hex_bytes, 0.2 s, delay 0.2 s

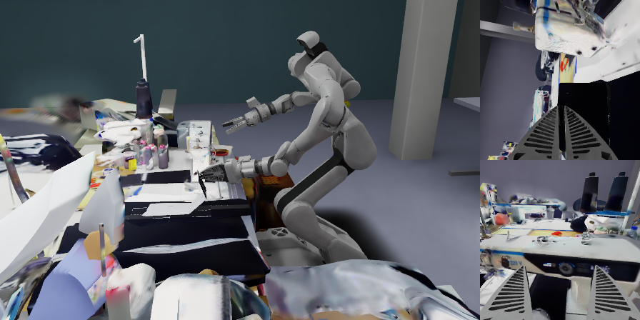R -71 611 2140, -92 36 -17, -18 0 98, 119. L -157 680 1683, -95 22 23, 24 97 5, 8. Base. Camera 847, 0 34 94, 100 0 0

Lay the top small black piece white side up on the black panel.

8008008008008008000308279007897C37F57D3FFF800800800
